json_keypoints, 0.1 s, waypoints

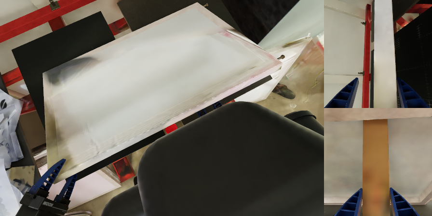R 200 -192 105, 87 5 50, 6 -100 0, 36. L 193 249 238, 64 -67 -37, -50 0 -87, 51. Camera 132 8 767, 16 -8 -98, -47 -89 0
{"right": {"points": [95.7, -198.0, 45.3, 198.1, -164.1, 104.9, 201.2, -219.7, 105.2]}, "left": {"points": [115.7, 329.9, 282.3, 175.2, 249.3, 207.2, 210.6, 249.3, 269.2]}}

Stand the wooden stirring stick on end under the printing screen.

{"right": {"points": [95.8, -197.9, 45.8, 198.7, -169.5, 105.1, 201.3, -214.1, 105.2]}, "left": {"points": [116.3, 329.8, 282.7, 175.5, 249.5, 206.9, 211.1, 249.0, 269.4]}}
